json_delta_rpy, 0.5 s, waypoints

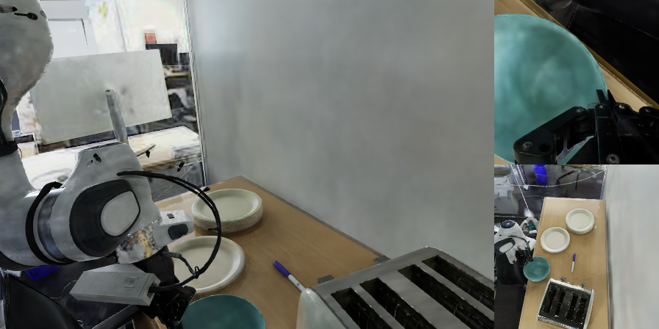R 408 -34 59, 10 -18 -98, -50 84 -20, 3. Camera 263 -455 525, 58 73 -36, 77 -64 -6

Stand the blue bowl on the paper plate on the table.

{"arm": {"position": {"x": 22.1, "y": 45.9, "z": 46.8}, "rotation": {"roll": -0.1, "pitch": 0.1, "yaw": 0.0}, "grip": 0.00}}
